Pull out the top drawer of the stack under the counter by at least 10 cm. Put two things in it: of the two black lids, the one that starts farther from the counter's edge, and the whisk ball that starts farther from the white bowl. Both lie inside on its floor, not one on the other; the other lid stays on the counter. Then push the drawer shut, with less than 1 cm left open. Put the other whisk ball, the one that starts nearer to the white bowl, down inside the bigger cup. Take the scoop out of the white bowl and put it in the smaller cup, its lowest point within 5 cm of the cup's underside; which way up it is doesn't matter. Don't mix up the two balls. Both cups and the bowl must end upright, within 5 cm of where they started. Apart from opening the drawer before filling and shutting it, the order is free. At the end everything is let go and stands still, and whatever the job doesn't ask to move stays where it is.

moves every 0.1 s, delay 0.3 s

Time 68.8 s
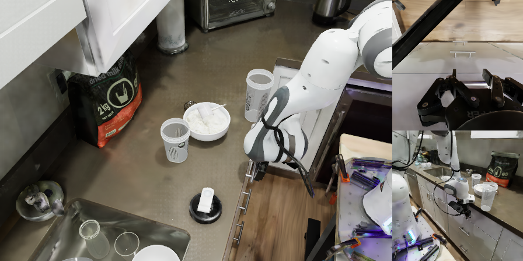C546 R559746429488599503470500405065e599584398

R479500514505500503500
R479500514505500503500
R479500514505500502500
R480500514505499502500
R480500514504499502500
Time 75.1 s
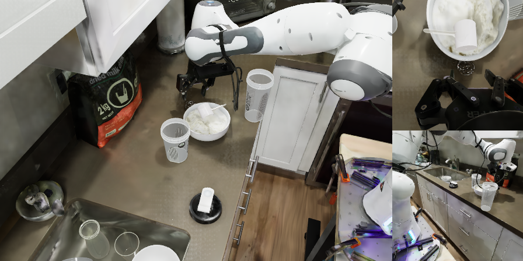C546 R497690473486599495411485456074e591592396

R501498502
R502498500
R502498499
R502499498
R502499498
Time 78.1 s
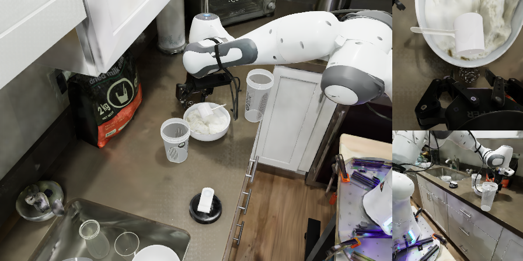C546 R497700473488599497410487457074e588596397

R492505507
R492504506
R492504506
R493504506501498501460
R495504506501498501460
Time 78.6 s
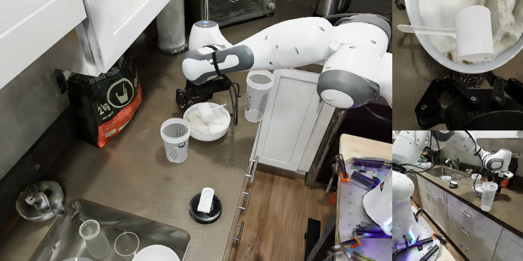C546 R497705473488599497410488458074e587598397

R497504504501499500460
R498502503501499500460
R500500501501500500460
R501499501500500500460
R502499500500500500460
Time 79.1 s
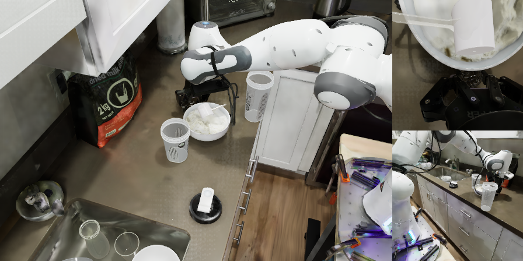C546 R495706474486599497411486457051e586600398

R502499499
R502499499
R501499498
R501500498
R508492504
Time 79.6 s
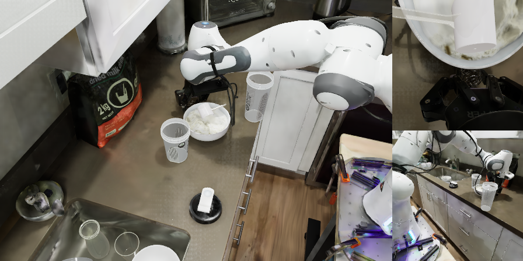C546 R495706475486599498411486456051e585600398

R515485510
R521463514
R525443514
R524425505497506498490
R522415497496512497490
R524413489496518495490
R528417484497522494490e535460490
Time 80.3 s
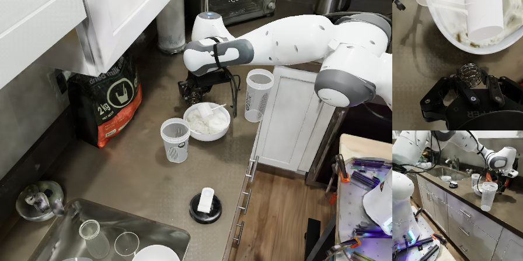C546 R498698482485599500411487457051e588597399

R538429482497524494490e539459488
R546439481497524494490
R552454480496521495490
R555466479496518495490
R556475477496516495490
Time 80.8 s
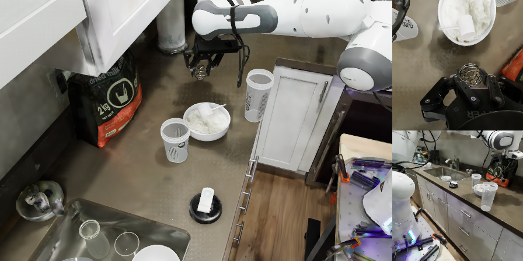C546 R505668482488599502404489476051e597585396

R556480476496515496490
R556484475496515496490
R556486474496515497490
R557490474496515497490
R557493473496515498490
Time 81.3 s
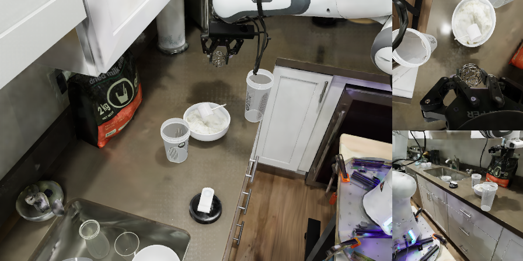C546 R521655480493600503400493496051e610575392

R555497473497514499490
R551500474497512500490
R538501477497509501490
R530505479498508502490
R524507483499508501490
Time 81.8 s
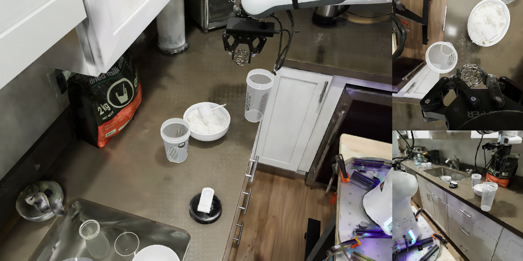C546 R540652476499600503401498514051e627567392

R520509485500508501490
R517508486500507501490
R513506487500506501490
R509503489500505501490
R507503492501505501490
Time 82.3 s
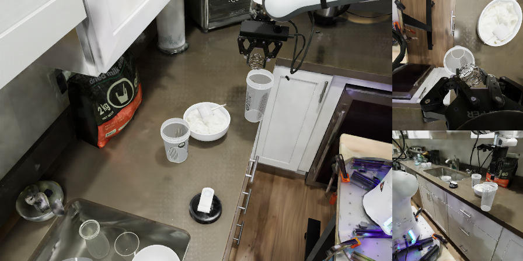C546 R551654472500600500403500524051e641564395

R505505494501505501490
R505507495501505500490
R505508495501505500490
R505506496501505500490
R504504497502504500490
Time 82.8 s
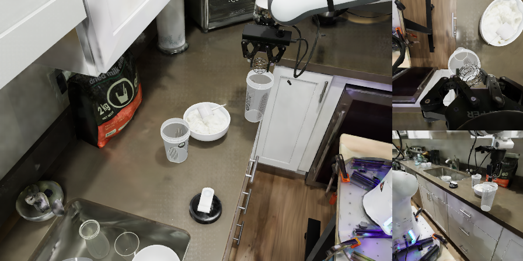C546 R553656470500600499404500528051e645564396

R503501498502503500490
R503500498
R502499498
R502499498
R502499497
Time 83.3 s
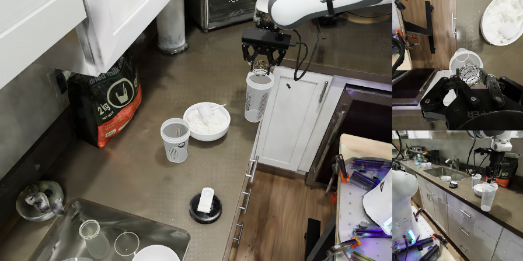C546 R554658469500600499405501531051e645564396

R502499497
R502499498
hold
hold
hold
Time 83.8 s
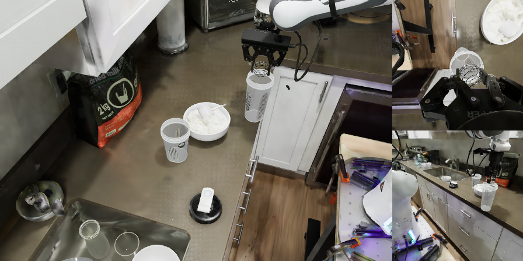C546 R555658469501600501406500533051e646563396

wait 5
R500503501
R501506500
R502508500
R502510501
R502511501
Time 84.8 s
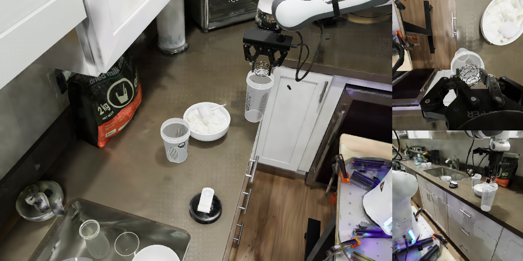C546 R555658469500600500406500533051e648563397

R501510502
R501508503
R501505503
R500503503
R500502503
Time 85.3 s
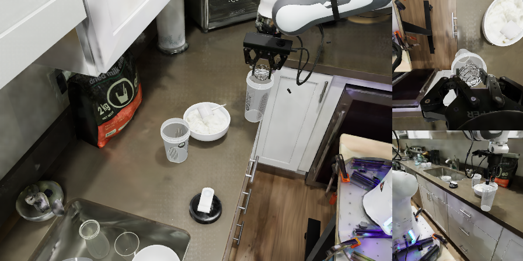C546 R555661468500600500405500533051e648563396

R500502503
R500502503
R500501503
R500501502
R500503502
R499505501
R499507501
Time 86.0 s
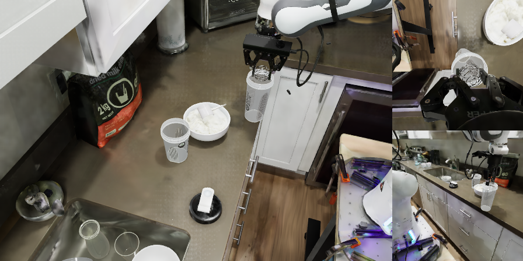C546 R556662468500600500406500533051e647563396

R499509499
R499510498
R499510497
R499510497
R498510497
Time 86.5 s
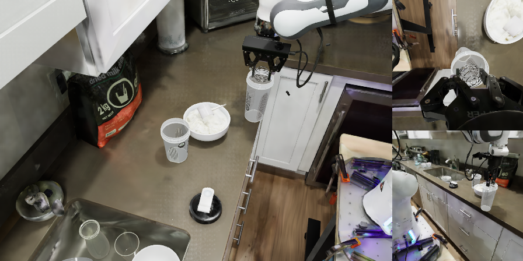C546 R556664469501600502406500534051e645564396

R498510497
R498510497
R499510498498498501490
R499510498498498501490
R499507498498498501514
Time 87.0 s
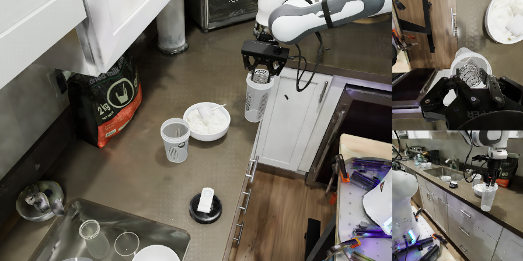C546 R556667469501600502406501535051e644564396

R499504498499498501500
R498502497499497502500
R498501497499497502500
R498501497499497502500
R499501497498498502500
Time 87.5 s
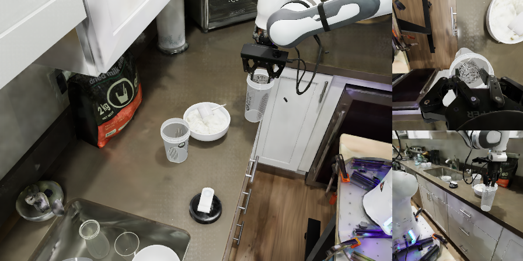C546 R556670469502600501406501535054e642564395

R499501496
R499501496
R499501496
R499501496
R500501497
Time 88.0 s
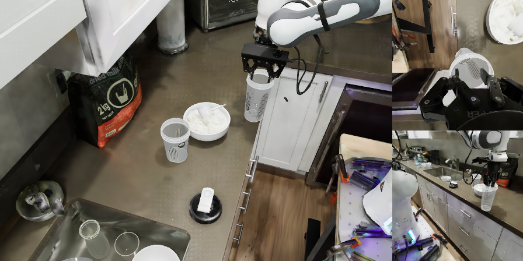C546 R556670470501600501406500533054e642564396

R500500497500500500496
R501500497
R501500498
hold
R499497500
